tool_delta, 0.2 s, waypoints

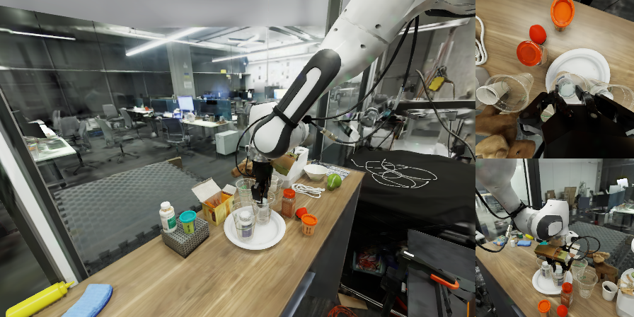R 72 396 575, -1 100 0, -46 -1 -89, 40. Camera 488, -2 37 93, 100 4 0

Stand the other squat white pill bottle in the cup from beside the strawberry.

R501500500500500500460
